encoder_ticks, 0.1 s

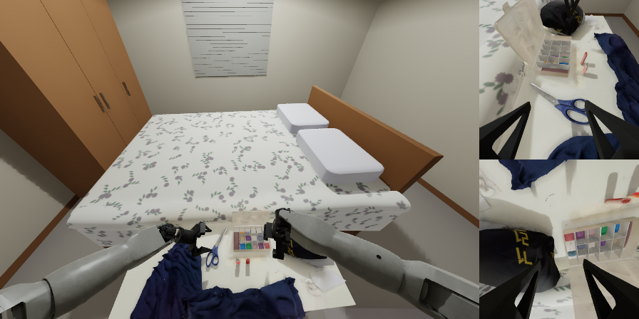R joints -32 -39 65 101 52 25 79, 465 -107 123, 6 -1 -100, 18 98 0, 70. L joints 30 60 -71 -87 31 -6 40, 468 210 103, 11 -78 -62, -99 -14 0, 89. Torso joints -171. Base. Camera 157 61 879, 77 0 -64, -1 -100 0
1685,1600,2784,3192,2645,2329,2951,70,2395,2728,1245,1054,2406,1975,2504,89,-171,0,0,2048

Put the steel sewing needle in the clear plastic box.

1686,1597,2783,3196,2644,2327,2952,72,2395,2728,1245,1054,2406,1975,2504,90,-171,0,0,2048
